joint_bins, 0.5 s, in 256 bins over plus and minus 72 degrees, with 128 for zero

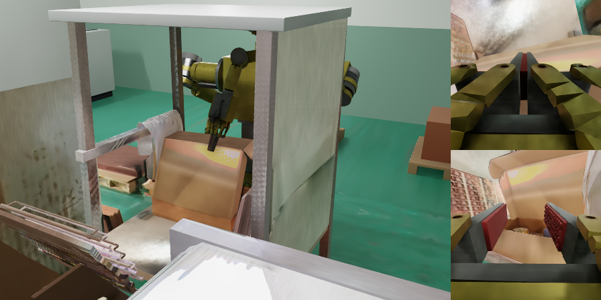R joints -151 105 -114 113 130 -44 15, 273 -86 140, 85 48 21, 49 -87 -1, 43. L joints -56 102 -152 75 44 63 -56, 569 66 310, 38 -13 -92, -27 -96 3, 0. Camera 1910 835 863, -83 -44 -34, -47 88 0

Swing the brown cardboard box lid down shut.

128 128 128 128 128 128 128 138 127 132 126 134 116 130 125 0
